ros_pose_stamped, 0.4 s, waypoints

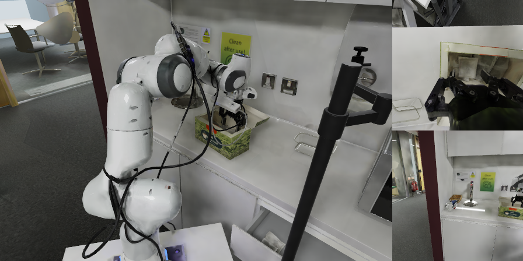R 413 477 110, -6 5 -100, -59 81 7, 77. Camera 88 -499 717, 14 84 -52, 99 -17 0
pose: {position: {x: 0.4131, y: 0.4765, z: 0.1100}, orientation: {x: 0.310, y: -0.950, z: -0.030, w: 0.020}}
gripper: {position: 0.0770}

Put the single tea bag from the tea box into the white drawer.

pose: {position: {x: 0.4040, y: 0.4776, z: 0.0673}, orientation: {x: 0.318, y: -0.947, z: -0.051, w: 0.018}}
gripper: {position: 0.0771}
